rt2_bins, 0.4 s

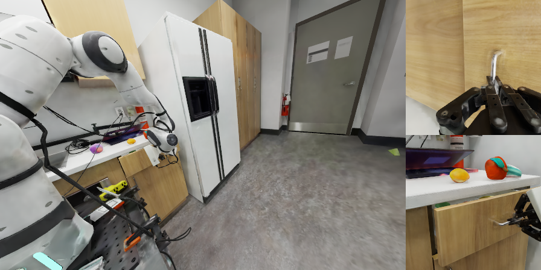R 428 413 89, -6 86 -50, -4 50 87, 9. Camera 193 -447 452, 62 72 -31, 72 -68 -15

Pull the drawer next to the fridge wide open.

0 131 76 128 128 128 128 255
